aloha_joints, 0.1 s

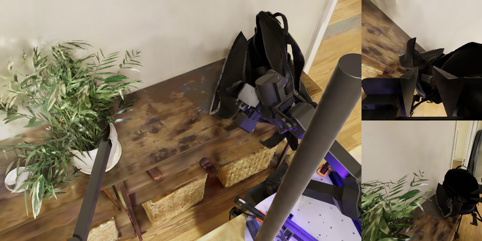R joints 11 42 56 -50 22 -34, 241 -17 271, 82 -21 -54, 22 -74 63, 31. Camera -234 492 1060, 51 -28 -81, -49 -87 -1
[0.200, 0.734, 0.982, -0.865, 0.376, -0.589, 0.36]

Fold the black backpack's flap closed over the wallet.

[0.309, 0.660, 0.760, -0.701, 0.374, -0.379, 0.37]
